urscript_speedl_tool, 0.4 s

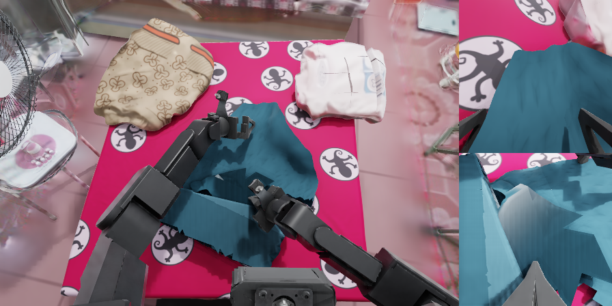R 55 780 258, -55 66 51, 65 -4 76, 0. L 24 806 524, 60 60 53, 80 -44 -41, 99. Camera 849, -1 89 46, 100 1 0

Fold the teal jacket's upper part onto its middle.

speedl(in_tool([-0.002, 0.000, 0.001, 0.00, -0.01, 0.00]), a=5) # right
rq_move(255) # right
speedl(in_tool([0.003, 0.001, 0.000, -0.01, 0.00, 0.00]), a=5) # left
rq_move(1) # left
